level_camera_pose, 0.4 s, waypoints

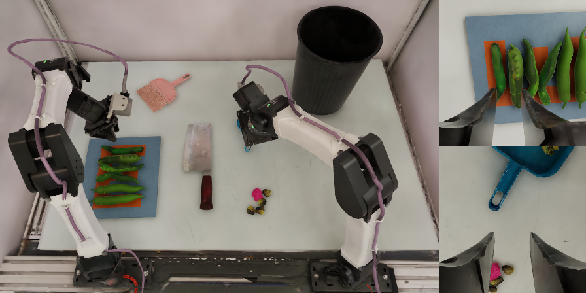R 91 863 534, -4 87 48, 97 -8 23, 38. L -308 819 531, 57 82 -2, -1 -1 -100, 26. Camera 968, -2 86 51, 100 2 0
R523716384496587548597492523038 L423705383557582498499499400026

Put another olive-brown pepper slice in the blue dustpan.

R519720358479594529570494571038
